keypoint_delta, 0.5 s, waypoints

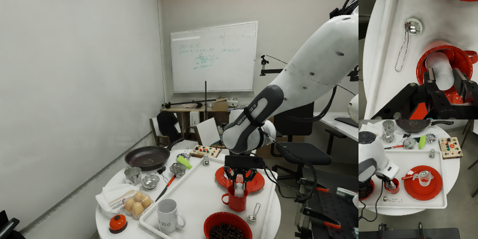R 237 480 646, 2 100 -1, -96 3 29, 31. Camera 595, -1 26 97, 100 5 0

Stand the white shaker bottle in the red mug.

R499541506465501511525498493
